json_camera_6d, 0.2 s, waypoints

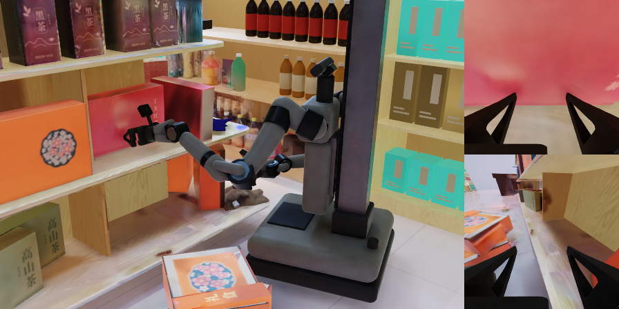R -10 110 2040, -86 32 -40, -49 -29 82, 89. L -365 -74 1932, -73 1 69, 66 -25 70, 89. Base. Camera 1002, 0 -94 -34
{"right": {"position": [-0.010, 0.110, 2.040], "rotation": [-0.148, -0.900, -0.409, -0.489, -0.293, 0.822], "gripper": 0.089}, "left": {"position": [-0.365, -0.074, 1.932], "rotation": [-0.177, -0.969, -0.175, 0.664, -0.248, 0.705], "gripper": 0.089}, "base": [0.000, 0.000, 0.000]}

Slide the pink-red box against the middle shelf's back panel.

{"right": {"position": [0.002, 0.121, 2.061], "rotation": [-0.165, -0.896, -0.413, -0.485, -0.291, 0.825], "gripper": 0.090}, "left": {"position": [-0.383, -0.081, 1.946], "rotation": [-0.177, -0.969, -0.175, 0.664, -0.248, 0.705], "gripper": 0.090}, "base": [0.000, 0.000, 0.000]}
